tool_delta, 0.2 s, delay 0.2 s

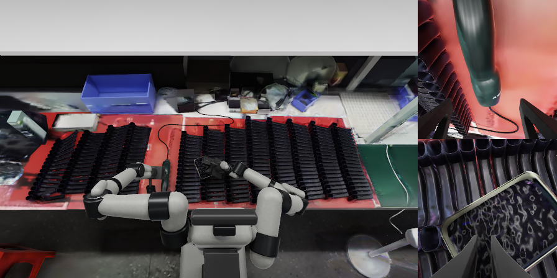R -2 1195 489, -66 74 12, 18 0 98, 13. L -268 1188 469, 21 93 31, -98 19 9, 67. Camera 1289, 1 86 50, 100 -1 0

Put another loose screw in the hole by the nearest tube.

R498502509501498499502 L500500500500500500501
